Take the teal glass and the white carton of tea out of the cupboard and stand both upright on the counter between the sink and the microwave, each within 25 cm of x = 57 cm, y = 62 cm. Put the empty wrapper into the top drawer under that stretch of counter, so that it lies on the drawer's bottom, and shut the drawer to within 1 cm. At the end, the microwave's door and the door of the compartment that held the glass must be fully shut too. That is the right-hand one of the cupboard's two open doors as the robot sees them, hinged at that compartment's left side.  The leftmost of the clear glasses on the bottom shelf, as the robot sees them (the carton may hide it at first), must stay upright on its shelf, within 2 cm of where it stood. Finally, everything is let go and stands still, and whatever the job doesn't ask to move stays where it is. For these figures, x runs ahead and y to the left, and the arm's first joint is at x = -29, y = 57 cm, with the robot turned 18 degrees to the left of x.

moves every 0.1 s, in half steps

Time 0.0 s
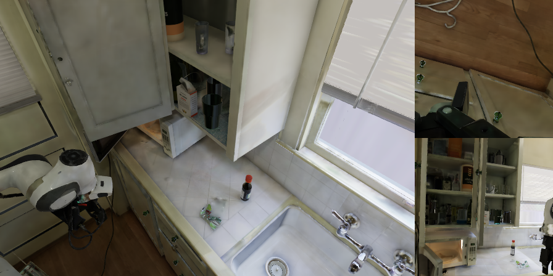C543 R398714369480598504416481550088e342626270

R517524506501504496470
R534548512505506493470
R550570516506510489473
R547564511503508491483
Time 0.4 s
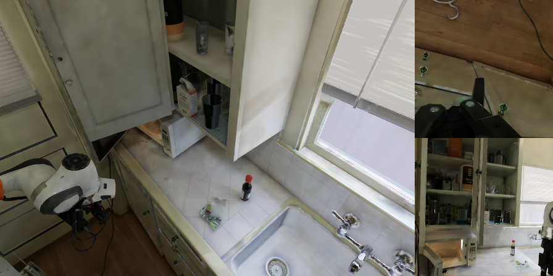C543 R401720371484598507417482552062e343625272

R552568508503508491493
R558568510504510489500
R566576513505510487500
R555564507504508489500
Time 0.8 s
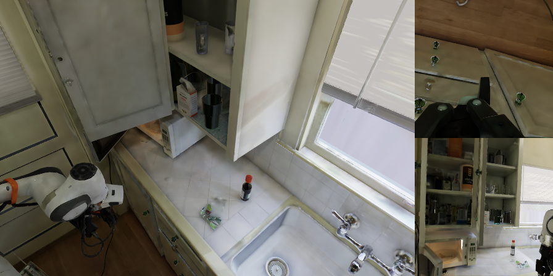C543 R408730374489599510419485556058e346622278

R554566509504508489500
R558568510504508489500
R564574512505508487500
R555564507502506488500
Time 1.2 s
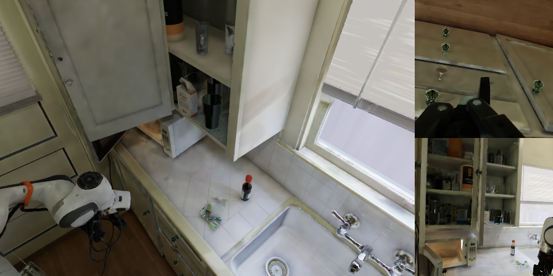C543 R415739376495599514421488560058e351619286

R557568508502506488500
R560570511504508489500
R566576511505508487500
R555566507503508491500
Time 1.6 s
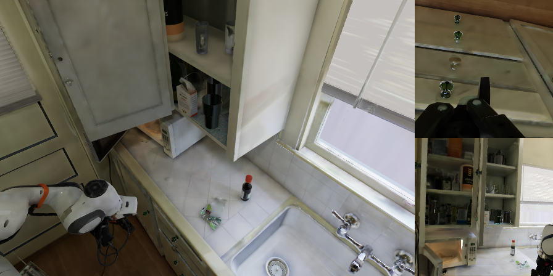C543 R422749378502599516423491563058e358617296

R554568511503508491500
R556572516506508489500
R561576520507508487500
R552566516503506491500
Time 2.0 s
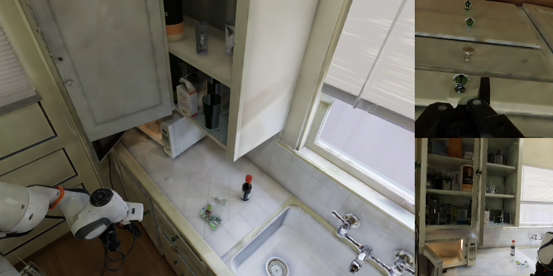C543 R428757379507598519425493566058e365616306

R553570517503506491500
R560570523504506489500
R568576529505508487500
R561566524502506488500
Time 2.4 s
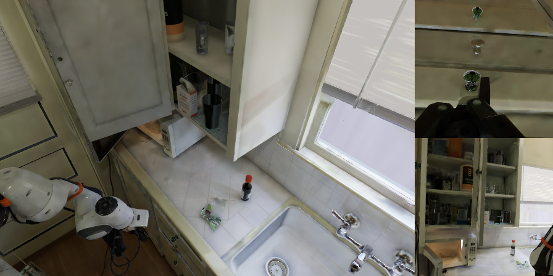C543 R435768381513597522429494570058e373619322

R563568527500504487500e565548615
R551554523501502490500
R556556522501504490500
R549544518503504492500
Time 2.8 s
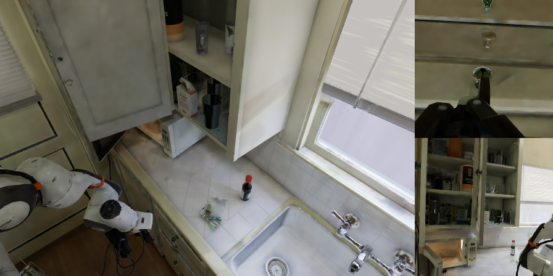C543 R440776383518596522431497572058e381625334

R555550520503504491500
R550546520503504492500
R545548516502504494500
R544540520505504493500e509544575
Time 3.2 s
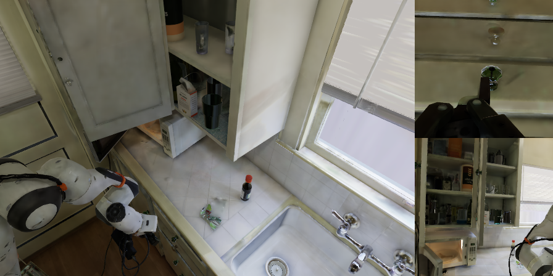C543 R444781384520596522432497573058e391630338

R544540520504504489500e483544588
R544534526507502487500e469540591
R545528535507500486500e469538580
R545524535505500487500
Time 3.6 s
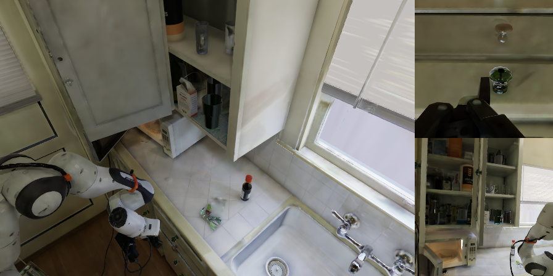C543 R448787384523594523435498576058e389635348

R538524524501500490500
R534522517503500492500
R531520513503502492500
R530516511503502492500
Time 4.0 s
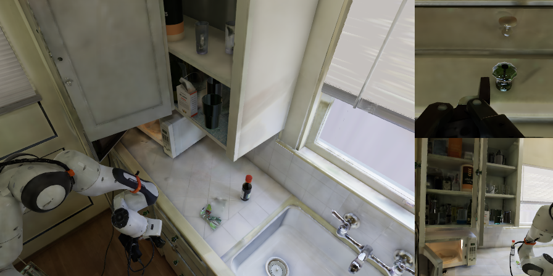C543 R450790386526594523435499576058e388638353

R529514513502500494500
R525512513
R521506512
R518502509
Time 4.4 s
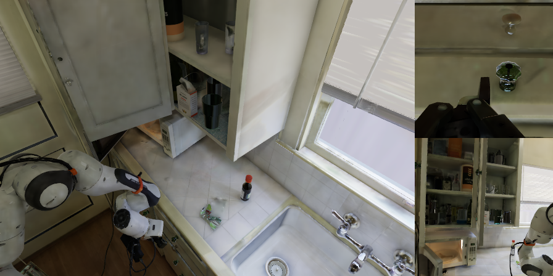C543 R452792387527593523436499576058e388640356

R516500508
R514498507
R514498507
R511498506
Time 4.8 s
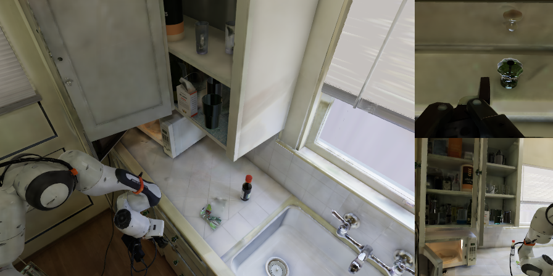C543 R453792387527593524435500576058e388641356

R507500505
hold
hold
hold
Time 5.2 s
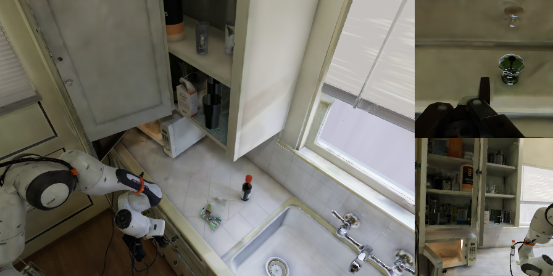C543 R454792388528593524435500576058e388641356

hold
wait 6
R511524510
R524548521
R529560525
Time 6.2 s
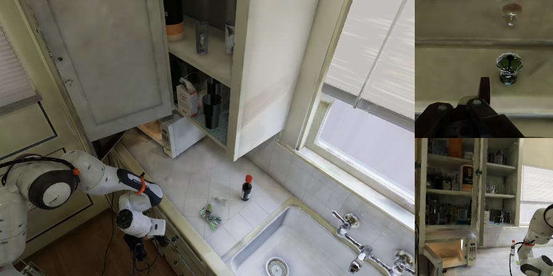C543 R455794389528593525435499576058e389643358

R535578527
R540588529
R534574523
R531568520e514568543
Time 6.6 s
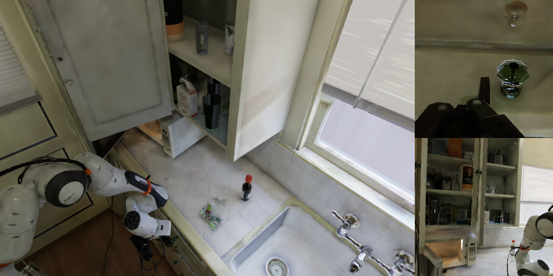C543 R459805393528593525434500575058e392652365

R528562516500506500500e512564538
R524554515
R518548515
R512538513
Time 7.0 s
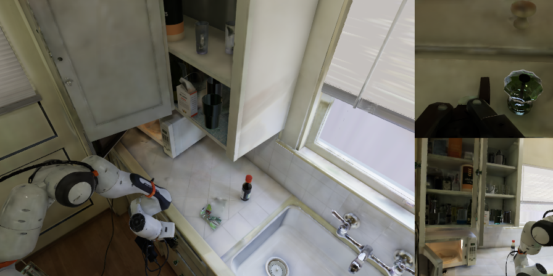C543 R462812395528593524434500575058e394659369

R509528510
R506518506502504501460
R504510506502504501460
R501506503502504501460
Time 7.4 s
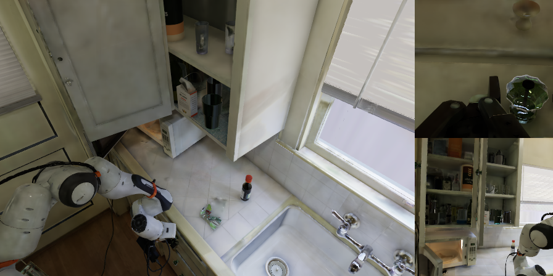C543 R464814396529593524434500575041e394662370

R499504502501504503460
R497504501499504502465
R497504503499504502472
R497504501499504502472
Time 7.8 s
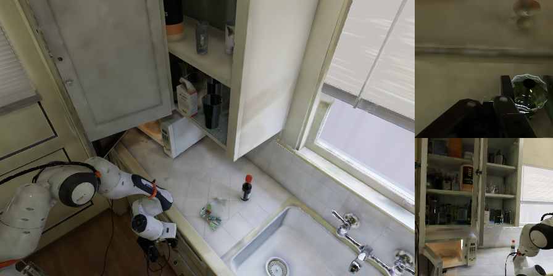C543 R464814396529593525434501575028e394662370

R497504501499504502472
R497504501
R497504501
R497504501
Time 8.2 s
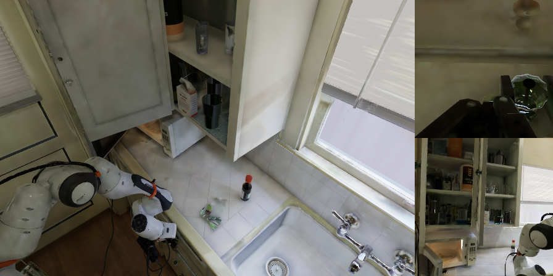C543 R464814396529593524435500576028e394662370

R497504501
R483504489
R468504478499500504490
R445504459495500507490
R422504438492500510490
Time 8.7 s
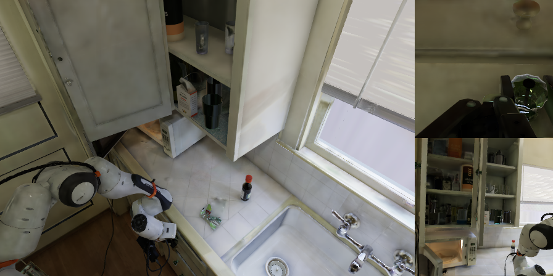C543 R463814395529593524436500577028e393662370

R414504431492500510490
R397504419489500513490e466462494
R388504409488498515490
R392504415491498514490
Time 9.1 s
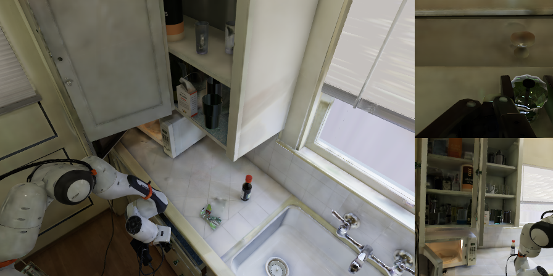C543 R456814389526595520437501578028e391659370

R387504411490496516490
R384504408490496516490
R392504415493496514490
R389502411493496514490
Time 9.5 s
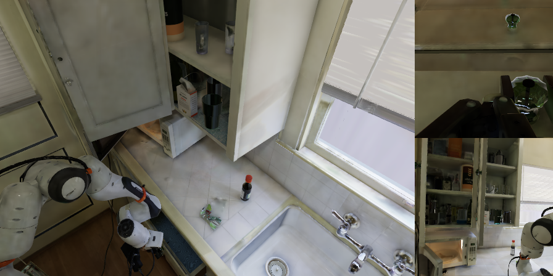C543 R446815380522596515438502578028e388656369

R387502411492494516490
R396502418493494514490
R392502415493494514490e472470490
R392502415493494514490e471472492
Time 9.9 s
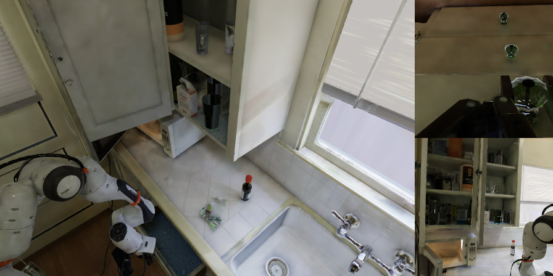C543 R437815373518598512438502578028e386653368

R396502418495494515490
R414502433495494513490
R422502440498494512490
R430502447499494510490
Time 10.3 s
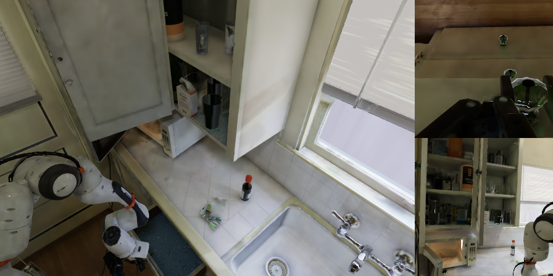C543 R429815366514599508437502578028e383651368

R433502449499494510490
R435502451499494510490
R438502454499494508490
R442502456499494508490
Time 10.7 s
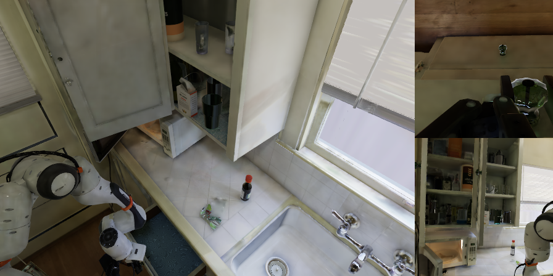C543 R425815363512599507437502578029e382651368

R443502458499494508490
R445502459499494508490
R446502460499494508490
R450502463500494506490
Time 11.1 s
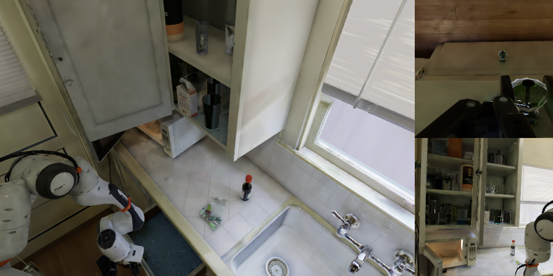C543 R423815361511599506437502578028e382650368

R455502467502494507520
R458502470502494507520
R461502473502494507520
R469498478502494505513
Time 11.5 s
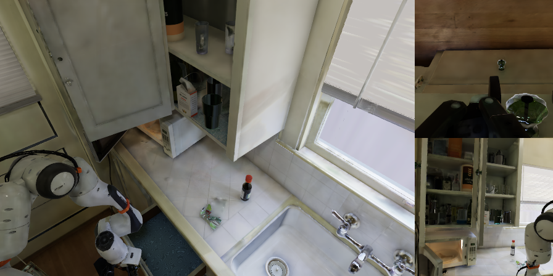C543 R419816358509599505437502578047e381651368

R479494486503496503500e494488494
R488492492e494488494
R495488496503494499500
R499488502503494499500
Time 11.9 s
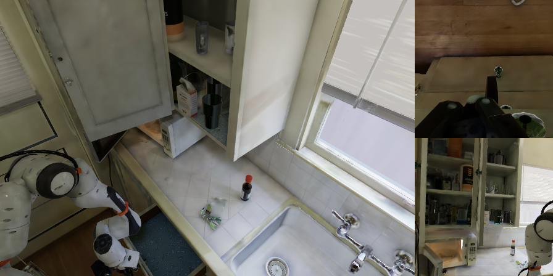C543 R417816356507600505437500578049e381651368

R502486505
R504488506
R503492503
R502496501
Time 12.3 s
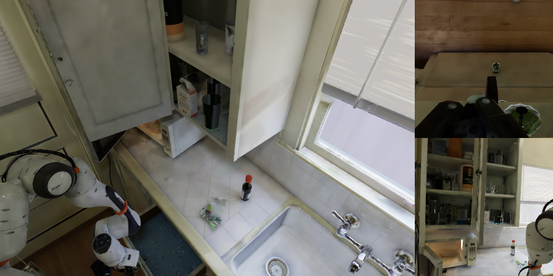C543 R417815357508599507435500576049e380649367

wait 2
R501504498
R501504498
R501504498
R501504498
R501504498
R501504498
R501504498
R501504498
R501504498
R501504498
R501504498
hold
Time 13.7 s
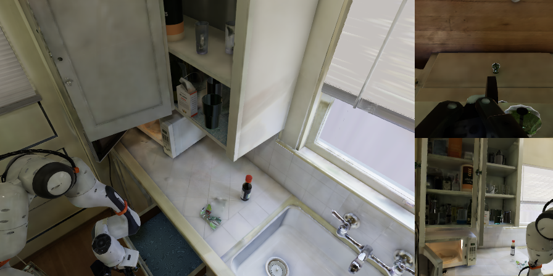C543 R417815357508599507435500576049e380649367

hold
hold
R503500503
R503500503
R504452506501502496540
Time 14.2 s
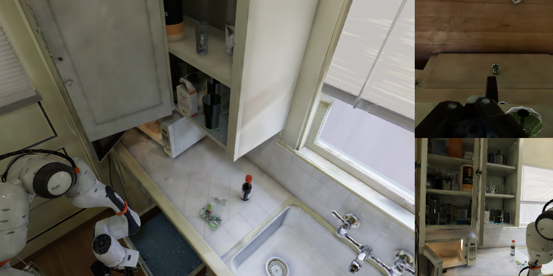C543 R417815356507600507435500576050e380648366

R506406506503502497540
R513360511506506496537
R518326515508512494527
R510356514510512495518
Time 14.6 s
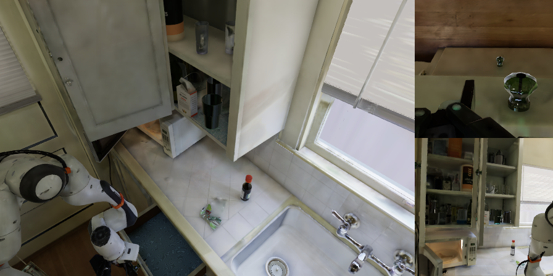C543 R420802358509599506436501577084e380639357

R528358516514522497509
R545364516516534497500
R561370520515546499500e458412338
R577368528516556497500e448420337
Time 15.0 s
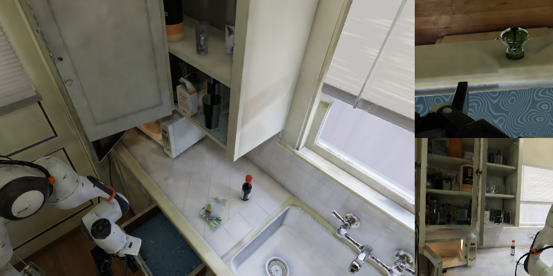C543 R424790361509599510442498581088e381628342

R587362535518564498500e447426328
R567380532516556497500e452438343
R572372536518564498500e454444339
R578366538520572499500e449450346
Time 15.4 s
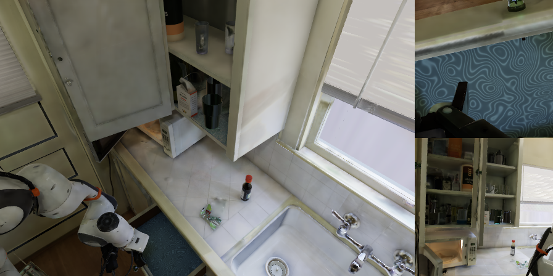C543 R435780365512598512456494589088e379623330

R583360540521578501500e448456356
R590356541523584502500e450464374
R573378528518572502500e456472393
R581380529518572502500e461478412
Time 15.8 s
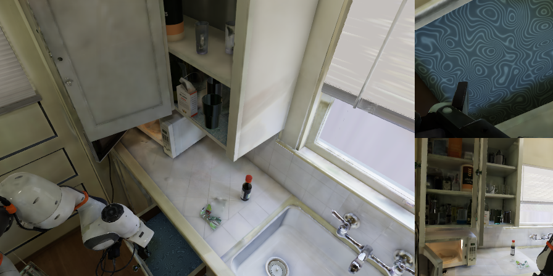C543 R444768370516597516480488597088e376619320

R590388534518568504500e473486439
R593400544520564505500
R589422549518556504500
R586440550516550504500
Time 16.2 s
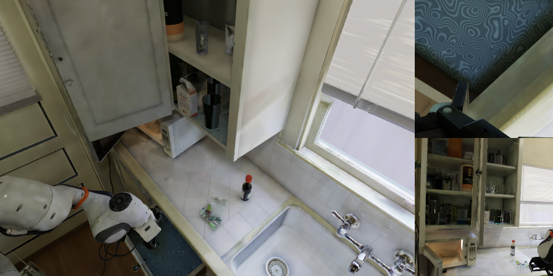C543 R457754375521596519511478597088e374618314

R569458539511538504500
R573470539513538507500
R581476542513540507500
R573480539513536507500
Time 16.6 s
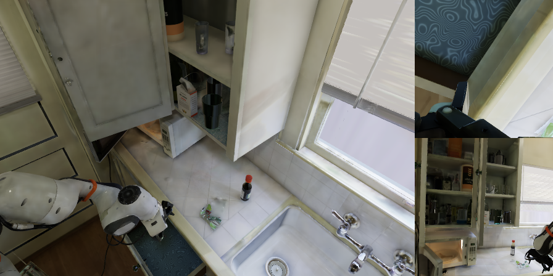C543 R467749380524595521529472592088e376619317

R580484544513536507500
R586486546514538507500
R576488542513534505500
R582492544513536505500
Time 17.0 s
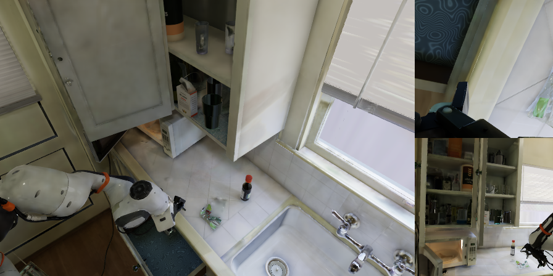C543 R477747385526594523544467584088e380621322

R588494546515538505500
R580496544514534507500
R586496546514536507500
R584496545514536507500
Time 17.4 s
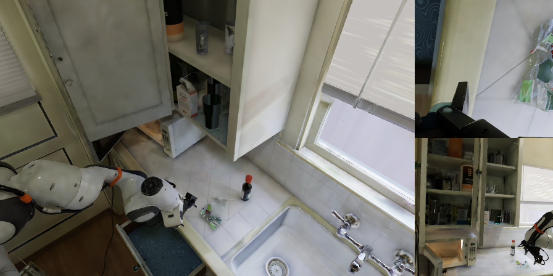C543 R488746390529593524558463573088e385624329

R581496546515534505500
R560496534511524504500
R552498532511520506500
R546496527511520506500
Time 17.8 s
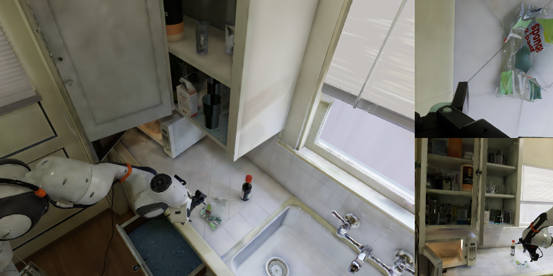C543 R495746394531592525565461565088e389627333

R544494526511518506500
R540494525509516505500
R536494524509514505500
R532494522509514505500
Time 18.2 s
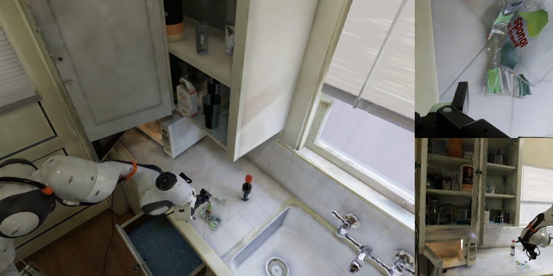C543 R500746396532591525570459559088e391629336

R529496521509512505500
R527496518509512505500
R527496518507512505500
R522494516507510505500
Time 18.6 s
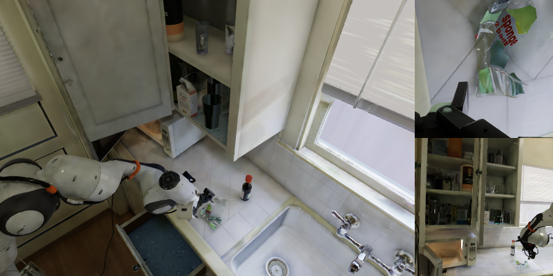C543 R503746398533591525573459554088e393631337

R516494514505508504500
R510494512505506504500
R509494510505504504500
R507494509505504504500
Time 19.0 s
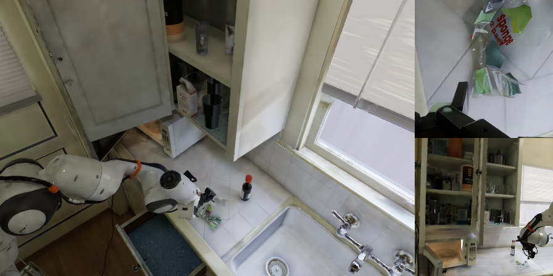C543 R504746399533591525574458553088e393631338

R507494509505504504500
R506496506
R504498506
R503500503
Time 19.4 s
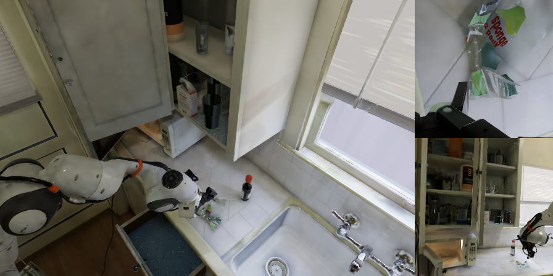C543 R505745399532591526575459551088e394631338

hold
hold
hold
hold
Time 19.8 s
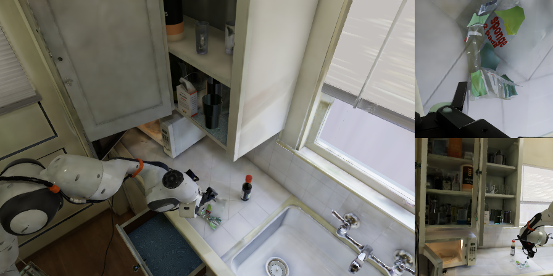C543 R505745399532591527576459551088e394632338

hold
hold
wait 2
R505518504491494507500
R510540508481490517500
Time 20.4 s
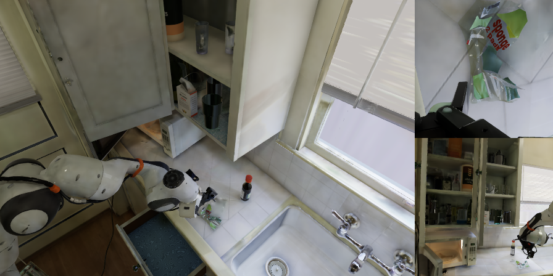C543 R505746400531591527576460551088e394632338

R521566514475488521500
R533584514471490521500
R537576509476494515500
R540584508483496507500
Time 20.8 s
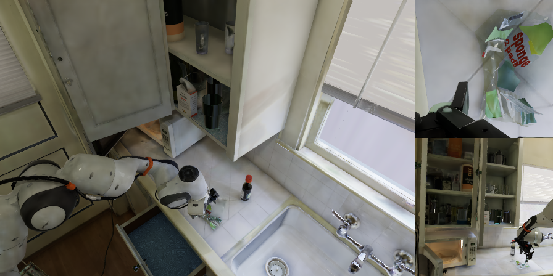C543 R506756403517597519576475559088e400639344

R538588507487498500500
R530578504492500499500
R525568507494500498500
R523546508
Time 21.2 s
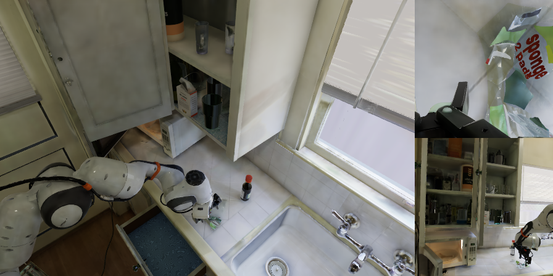C543 R508767403515598515576479561088e405646349

R520530509
R518514509499502496460
R514504507500502494460
R513500507502502494460
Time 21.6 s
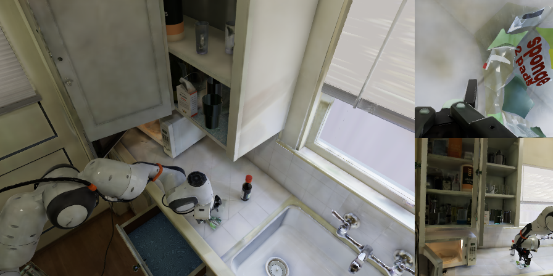C543 R509771403515598514576480561075e407649350

R511500504501502496460
R509500503501502496460
R509502503499502496460
R508502503499502496460
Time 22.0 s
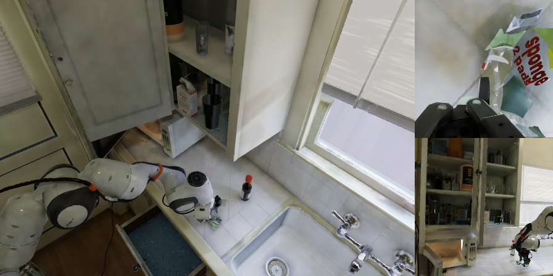C543 R510770404516598514576479561059e407649350

R506502502499500496460
hold
hold
hold
